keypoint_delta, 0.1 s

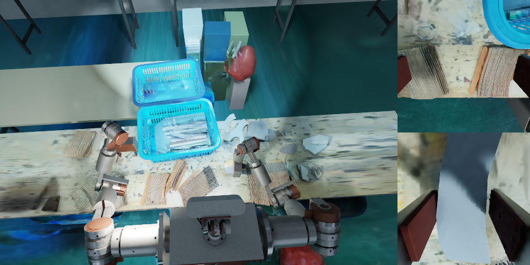R 210 1362 517, 1 100 0, -10 0 -100, 41. L -417 1140 532, 0 100 2, 100 0 6, 84. Camera 1402, -1 86 51, 100 2 0

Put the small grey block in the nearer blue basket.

R501498500494500459502500541 L500500500500500500500500500
